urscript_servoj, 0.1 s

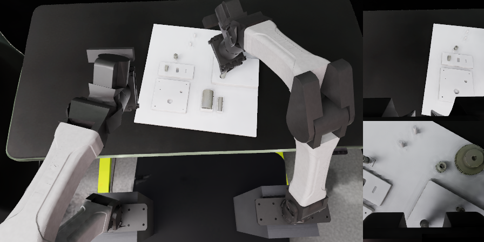R joints 20 122 98 -46 -1 0, 423 -97 58, 32 13 -94, 35 -94 -1, 13. L joints -17 66 53 -34 -12 -11, 295 188 160, 70 1 -71, -1 -100 -2, 25. Camera -8 54 786, 35 -1 -94, -4 -100 0
servoj([0.3435, 2.1305, 1.7098, -0.8020, -0.0149, -0.0073]) # right
rq_move(210) # right
servoj([-0.3023, 1.1536, 0.9265, -0.5870, -0.2142, -0.1992]) # left
rq_move(169) # left

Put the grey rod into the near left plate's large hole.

servoj([0.4003, 2.1284, 1.7911, -0.8796, -0.0061, 0.0104]) # right
rq_move(255) # right
rq_move(168) # left
